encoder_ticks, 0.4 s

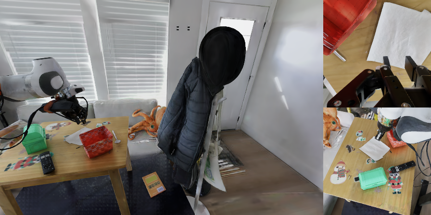R joints 5 4 0 -110 -8 128 9, 637 29 114, 23 -8 -97, 0 100 -9, 29. Camera 15 -434 478, 92 2 -39, 3 -100 1
2100,2097,2049,798,1953,3500,2152,29

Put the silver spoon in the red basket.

2038,2214,2034,955,2024,3400,1877,29
